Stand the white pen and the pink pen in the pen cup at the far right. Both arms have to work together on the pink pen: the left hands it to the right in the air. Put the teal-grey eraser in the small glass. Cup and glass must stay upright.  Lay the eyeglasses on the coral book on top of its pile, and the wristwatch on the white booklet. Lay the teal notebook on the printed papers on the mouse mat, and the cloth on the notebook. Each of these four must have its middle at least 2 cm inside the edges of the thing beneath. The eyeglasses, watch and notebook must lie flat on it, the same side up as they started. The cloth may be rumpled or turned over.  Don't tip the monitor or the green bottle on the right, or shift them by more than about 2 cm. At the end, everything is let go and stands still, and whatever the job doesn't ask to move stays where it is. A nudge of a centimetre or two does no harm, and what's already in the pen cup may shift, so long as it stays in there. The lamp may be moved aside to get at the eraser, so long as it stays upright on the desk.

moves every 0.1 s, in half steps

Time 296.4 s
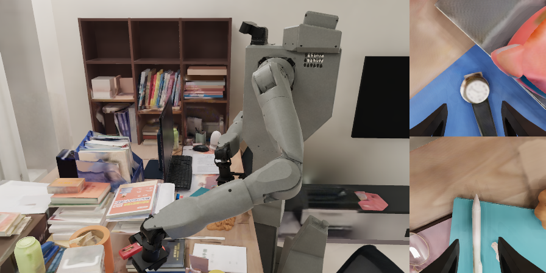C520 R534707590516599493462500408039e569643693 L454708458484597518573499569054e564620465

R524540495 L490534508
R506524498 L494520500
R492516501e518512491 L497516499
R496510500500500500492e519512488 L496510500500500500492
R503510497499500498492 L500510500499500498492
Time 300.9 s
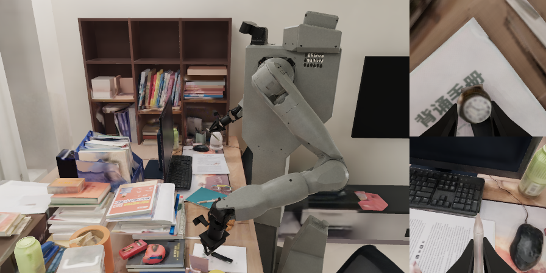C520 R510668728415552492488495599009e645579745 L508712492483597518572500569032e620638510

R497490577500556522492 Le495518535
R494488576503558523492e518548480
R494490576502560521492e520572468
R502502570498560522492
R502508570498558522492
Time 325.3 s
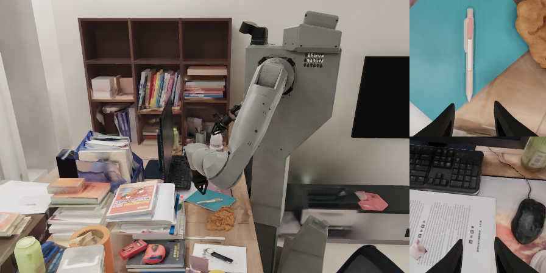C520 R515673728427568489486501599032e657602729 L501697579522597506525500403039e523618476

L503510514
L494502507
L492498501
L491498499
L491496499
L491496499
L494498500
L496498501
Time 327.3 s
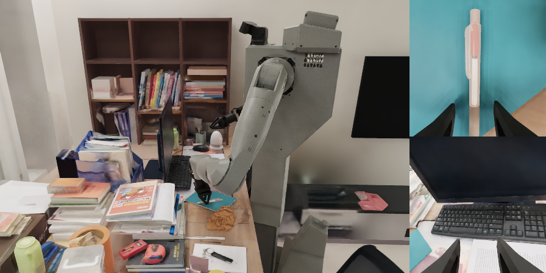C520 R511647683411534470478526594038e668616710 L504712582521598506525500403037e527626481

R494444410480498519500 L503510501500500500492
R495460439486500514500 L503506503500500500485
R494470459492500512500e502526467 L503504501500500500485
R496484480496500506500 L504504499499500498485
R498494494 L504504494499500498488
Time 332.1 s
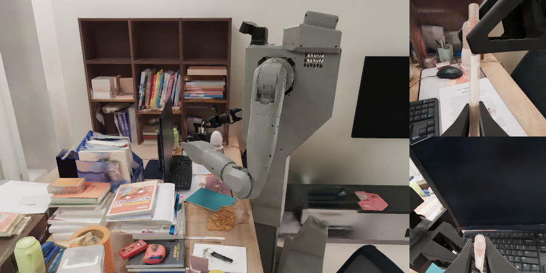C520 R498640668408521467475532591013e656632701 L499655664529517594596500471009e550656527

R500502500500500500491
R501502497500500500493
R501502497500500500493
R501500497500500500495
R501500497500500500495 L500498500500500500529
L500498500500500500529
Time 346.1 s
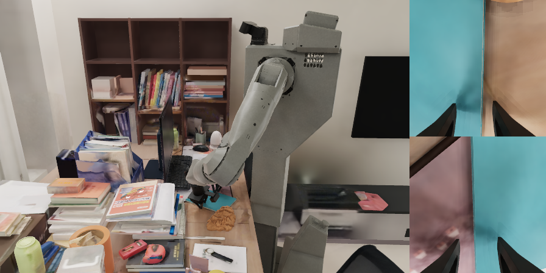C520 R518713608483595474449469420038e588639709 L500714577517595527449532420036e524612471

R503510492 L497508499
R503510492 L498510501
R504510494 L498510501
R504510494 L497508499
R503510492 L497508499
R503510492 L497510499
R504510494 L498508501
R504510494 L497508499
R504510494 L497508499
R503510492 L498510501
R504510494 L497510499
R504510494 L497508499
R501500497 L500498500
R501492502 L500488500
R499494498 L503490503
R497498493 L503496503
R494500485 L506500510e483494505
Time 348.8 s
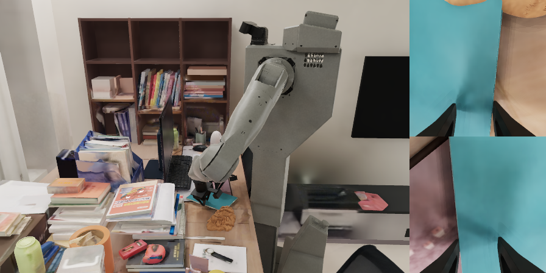C520 R517710604485596476449472419039e585640706 L503709578516595525449530419037e519609471

R491438489 L500442511
R492458490 L499462509
R496480489 L503482507
R500492489 L507496508
R500494489 L507496508
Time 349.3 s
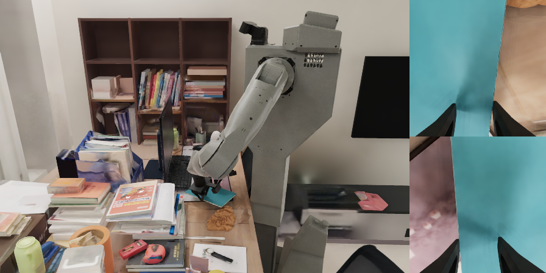C520 R515704605484596476449471419039e584639708 L501704578515596525449530419037e518606469

R500494489 L507496508
R499496492 L508496510
R499496492 L507496508
R500496494 L507496508
R500496494 L507496506
R498496494 L505496507
R498498494 L505496507
R499498496 L505498507
R499498496 L505498507
R499498496 L505498507
R499498496 L504498505
R499498496 L504498505
L502498506
L502498506
L504498505
L504498505
L502498506
L501498504
L503498503
R499498513500496500500 L506498521501496497500
R497498531500492500500 L508498536501494497500
R496498566501488502500 L512500568502490499500
R493498589501486502500 L514498589503484501500
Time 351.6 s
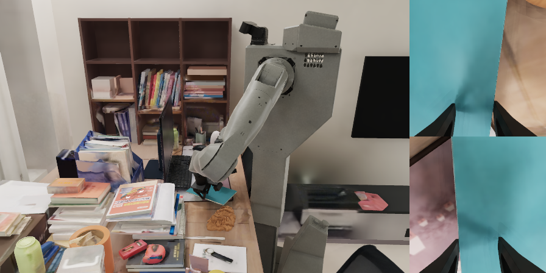C520 R516704611486595474454470416040e586635713 L504704585515596524454529416038e518611474

R494498613503482501500 L518496614504480500500
R492498624501480502500 L518496624504478500500
R492496630500480500500 L517496627504480500500
R494496582502490499500 L512496588504488500500
R495498579502488499500e526468533 L510496582504488500500
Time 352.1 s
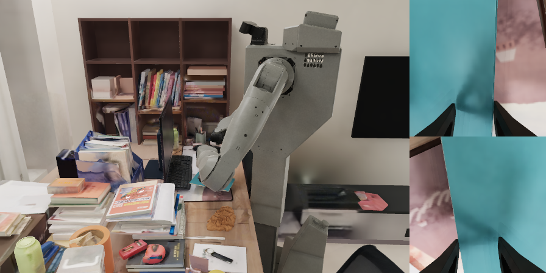C520 R514703638490596474469472409040e592622729 L508703609511595528468530410038e518628490

R499496539497490499500e519484516 L498502548500490500500
R504502569499488498500 L507500575502486499500
R504502548500492500500 L504498557501490502500
R505502576499488498500 L508496579503488501500
R500498548497492499500 L501498556501490502500
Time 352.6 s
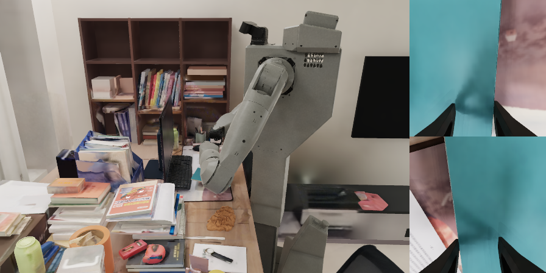C520 R514703652492596471478470407040e596616734 L511704623509595528477530407038e519636501

R499498574499490498500 L505498578503486501500
R500498548500492500500 L501500556501490502500
R503500572501488497500 L505500576501488502500
R503500546499492498500 L498498555501490504500
R503500572499488498500 L500500575501488504500
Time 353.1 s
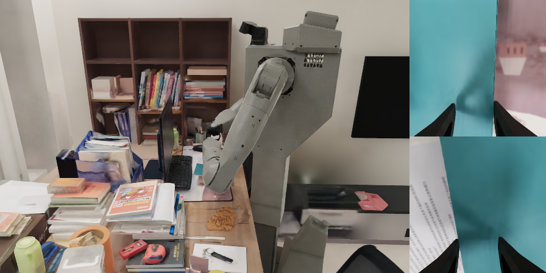C520 R513703667495596471488471405040e599609739 L513704638507595530487530406038e522644514

R503498546499492498500 L498500553500490504500
R503500572501490497500 L500500575500486504500e519532574
R503502546499492498500e495466519 L498500555499490503500
R505502556501492497500e494460522 L500502565501488502500
R499494561499488498500 L498500570499486503500
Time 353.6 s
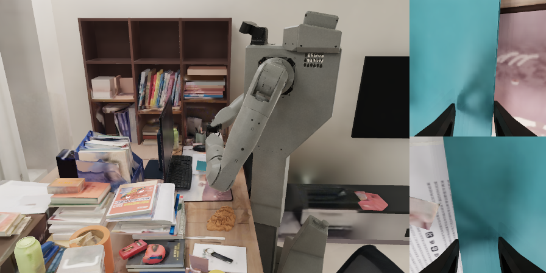C520 R514704680498596472495472404040e599603743 L516704651505595530494530405038e525649526

R492494555498492501500 L495506562500488504500
R501510540499496498500 L493508548501492504500
R512532513e488494503 L489526520500496504500
R514546498e481504497 L484542502498496505500
R504534490 L483538494498498505500
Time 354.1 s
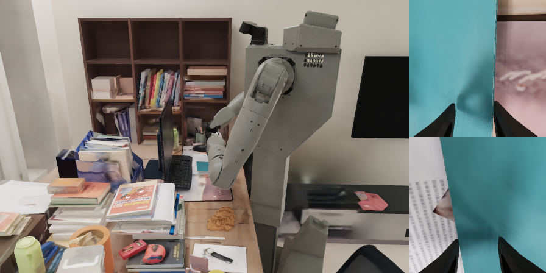C520 R513709690500596472500472404040e598600744 L517708661503595531500531405038e527652536

R502522488 L486530493
R504512494 L486516493
R506506500 L487508488
R508504503 L485506484
R508504510 L485506480
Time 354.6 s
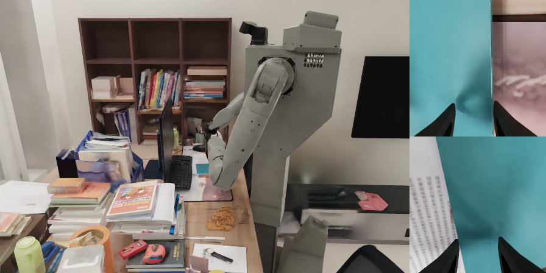C520 R512710689500595470501470405040e597601744 L518710660503595532500532405038e528652535

R507506519 L485508474
R508506529 L485508467495498504500
R508506529 L484510470493498503500
R508508529508502499500 L481514475491498504500
R508510529510502498500 L482516477491498504500
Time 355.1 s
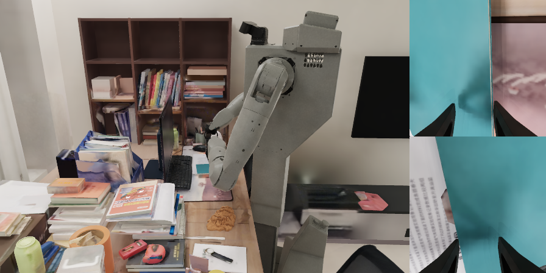C520 R512710688500594466501466406040e597601744 L518709659503594534500534406038e528651532

R508508529510502498500 L482516477491498504500
R508508531508502499500 L482516477491498504500
R508508529508502499500 L482516477491498504500
R505508524506502500500 L486512482494500502500
R502504516 L491508489
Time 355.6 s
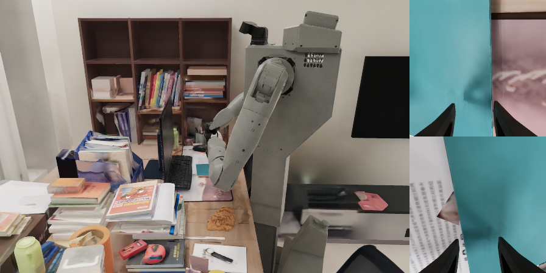C520 R513710690500595468500468405040e597601744 L517709658502594533500533406038e528651532

R502502510 L494506491
R500502506 L496504495
R500502504
hold
hold
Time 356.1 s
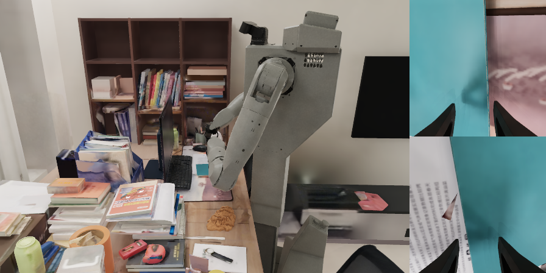C520 R513710691500595469500469405040e598600744 L516709657502595532500532405038e528651531

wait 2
R500468506 L499466492
R499438513 L500432485
R507414538503502503500 L501424454500486500509
R503404561507506506500 L503434428497474499509
R522416586507510508500 L515472386491464493519
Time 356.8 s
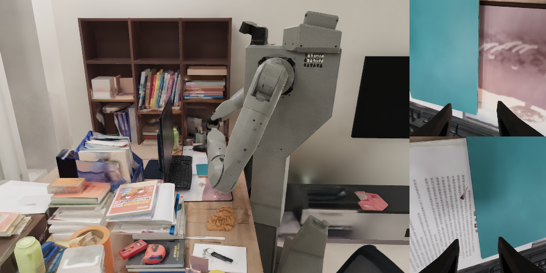C520 R515695699498596472499472404040e606591748 L514694647497595531512531406049e528649522

R534432601510514509500 L525498365489456489515
R542440608513514510500 L530512354489452489522
R542440608513514510500 L530510354489452489515
R534444590510512509500 L525504358489452489518
R526450580507512508500 L523502359489454489512
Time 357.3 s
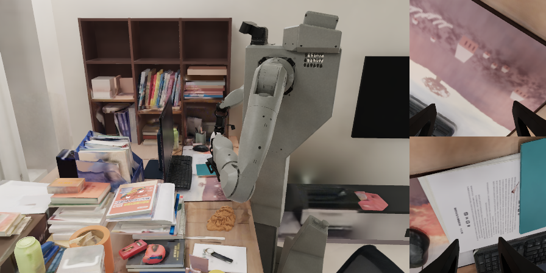C520 R525682724489598482489481402040e624577751 L518695613495598520553520417079e540642496

R516462556505508507500 L525504365490456491512
R507480523 L522506411491472495507
R503486512501502504500 L525506408490472491500
R499490503 L520496395494460491500
R498492501 L519498361490450491500e573428408
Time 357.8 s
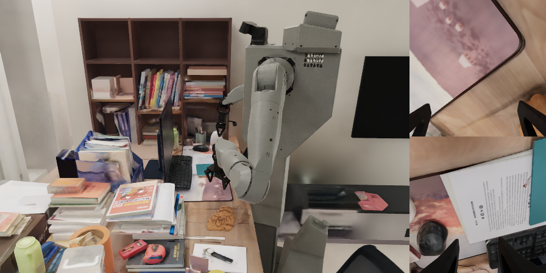C520 R527678730486598485487483402040e629573751 L519694589494599513576513437087e548631478

R496494501 L531506343487448488500e587420407
R495496498 L538504332486440486500e604410406
R497498497 L537502323486436486500e612402408
L535498313484434487500e624396411
L533498325485438489500e626406423
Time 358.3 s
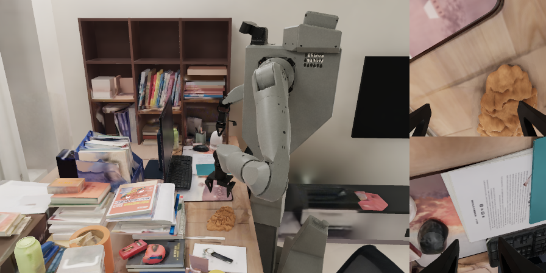C520 R526677730485598485487483402040e630573751 L520695570497600507590506456087e560621467

L535498335485442489500e627414436
L532498360487452490500e608426448
L529498385488462492500e589438458
L528498409491470493500e569450468
L526500436493480494500e549464478
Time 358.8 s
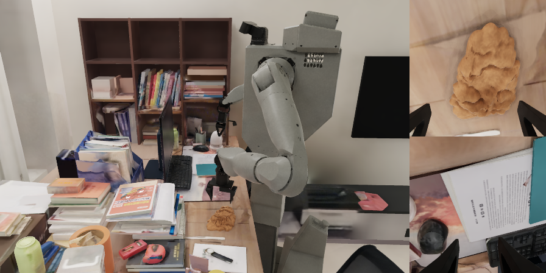C520 R526677730485598485487483402040e630573751 L522694554499600501597502474087e571613461

L522502463496488495500e529478486
L520504490
L510500504
L503498503
hold
hold
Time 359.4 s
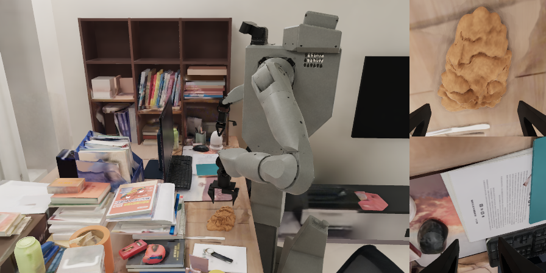C520 R526677730485598485487483402040e630573751 L524695550500600499598500478087e574611459

hold
L503528501
L504554499
L505580496499496498500e554544538
L502588495e562550546
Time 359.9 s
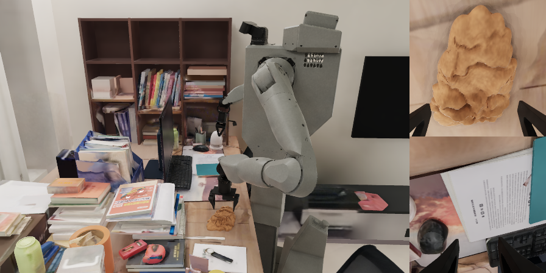C520 R526677730485598485487483402040e630573751 L525705550500600500598500479087e579615463

L505572502
L503548503
L500524500
L494518500e525516520
L496514500e530514520
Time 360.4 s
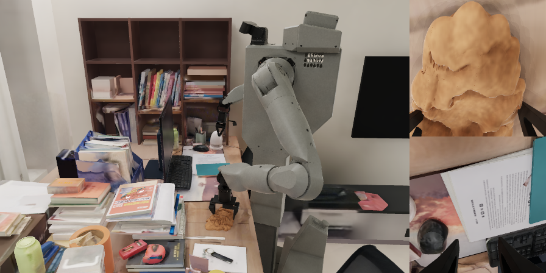C520 R526677730485598485487483402040e630573751 L525714551500600500598500480087e586622469

L503512501
L504506500502500499460
L503506497500500500460
L507506495499500498460
L509506494499500498460
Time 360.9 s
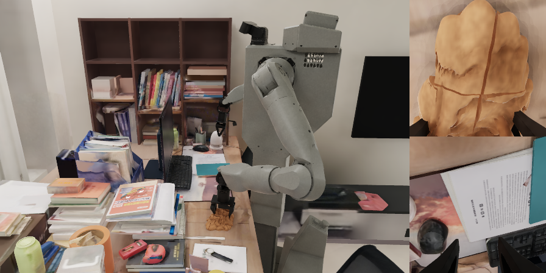C520 R526677730485598485487483402040e630573751 L523714551498600501598502480060e588623470

L509508494499500498460
L509508494499500496460
L507460495
L507414495
L505408496500502500460e505468474
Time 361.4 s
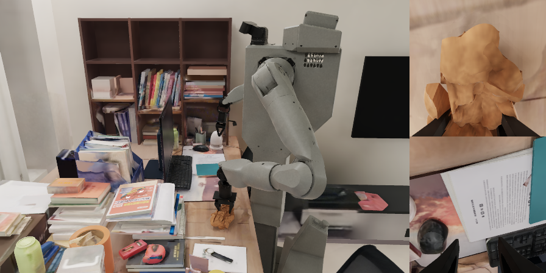C520 R526677730485598485487483402040e630573751 L526706550502600500598498481039e587620468

L494424500501502504460e513480488
L500462506501500502464
L504488505500500500464
L499496503501500502464
L494496500
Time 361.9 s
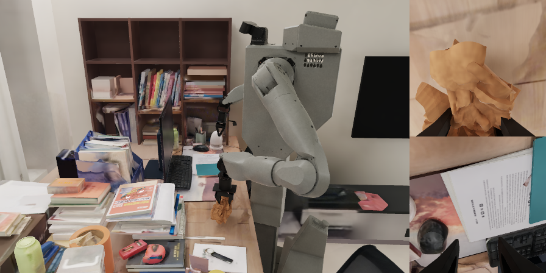C520 R526677730485598485487483402040e630573751 L526698550501600501598499480036e588618466

L496496501
L497496503
L496496501
L496498501
hold
L496494534500518500490
L495490567500534500490
L484482606501552502490
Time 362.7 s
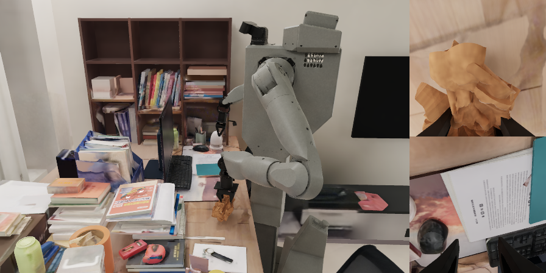C520 R526677730485598485487483402040e630573751 L528699557503600500595497469036e583621468

L469474627501562504490e402582561
L470472650501574504490e387596584
L473470675501586504490e371606608
L476468697501596502490e355614632
L469464717500608504490e337618658
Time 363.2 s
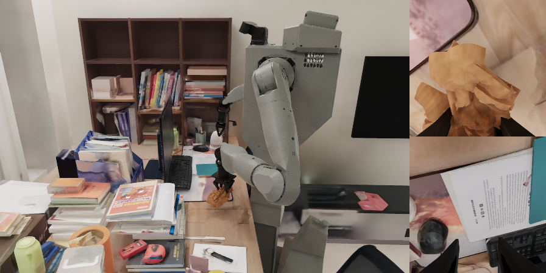C520 R526677730485598485487483402040e630573751 L526696576503600502581499441036e569632477

L466462736499618507490e322618684
L464460758499630507490e306614710
L463464778499640509490e293608735
L460466796498650512490e278596758
L456470813499660513490e268582779
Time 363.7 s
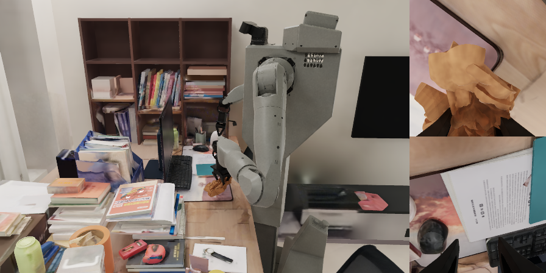C520 R526677730485598485487483402040e630573751 L525695597506600504557500418036e556643492

L455474831499670513490e258566803
L454480846500680515490e249546823
L453484864500688515490e242524844
L451486880499698518490e237502865
L450490895499706520490e237476886
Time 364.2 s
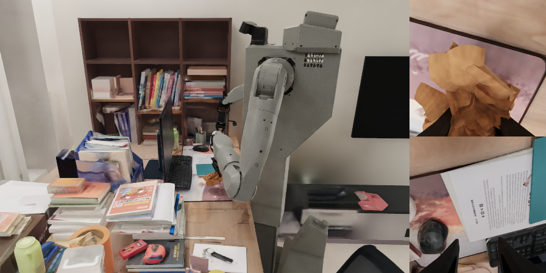C520 R526677730485598485487483402040e630573751 L524695619508600505524503403036e541649510

L447500899499708520490e247456895
L446510901499712520490e256436905
L448536868499696520490e281430877
L449562833497680520490e309428849
L451566796497662520490e333428818
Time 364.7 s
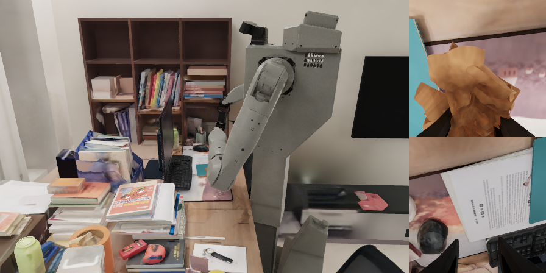C520 R526677730485598485487483402040e630573751 L523699642508600505485506401036e524649531

L454566756495642519490e356428780
L460552712494618517540e380430738
L464536668493594516540e405436693
L466524624494570513540e428446648
L471512583496548510528e451458602
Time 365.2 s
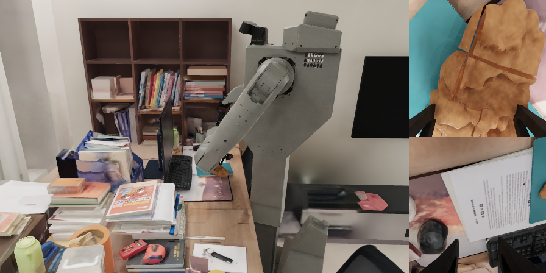C520 R526677730485598485487483402040e630573751 L520707668503600502439503421079e511644557

L478500548496524506514e472474559
L488492518499506503506
hold
L500504496
L500504496
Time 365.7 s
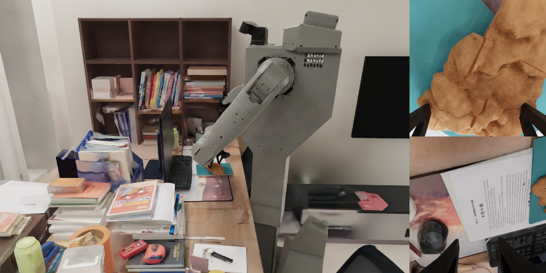C520 R526677730485598485487483402040e630573751 L518706672500600501434501425088e507640564

L503472497
L503438497
L501402502
L490380508e438450508
L489394509e429440511
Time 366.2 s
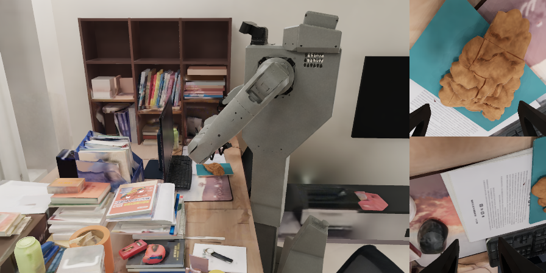C520 R526677730485598485487483402040e630573751 L520688671502600500433502426088e502637564

L484414504e432440512
L484454502
L492486501
L500504496
L502504495
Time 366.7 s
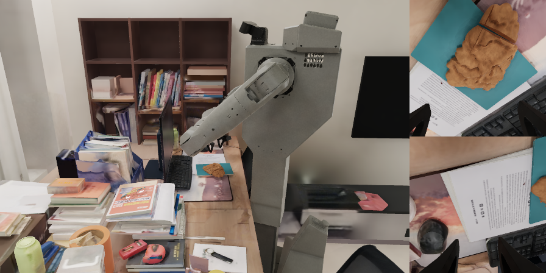C520 R526677730485598485487483402040e630573751 L519679672501600502432502426088e494629566

hold
hold
hold
hold
hold
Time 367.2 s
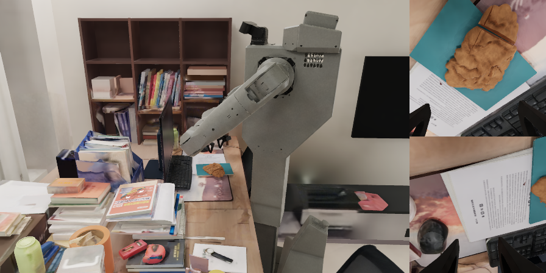C520 R526677730485598485487483402040e630573751 L519679672501600501433501426088e494629566

hold
hold
hold
hold
hold
